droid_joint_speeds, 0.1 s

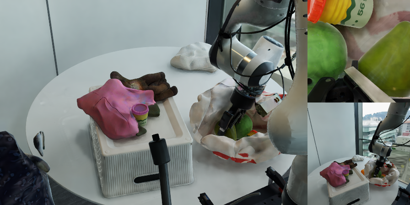R joints -15 29 0 -134 54 156 -92, 464 -98 63, 10 31 -95, -45 86 24, 66. Camera -501 641 1017, 73 -36 -57, -44 -90 0

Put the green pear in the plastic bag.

[-0.01, 0.01, 0.01, 0.01, 0.02, 0.00, -0.02, 0.08]
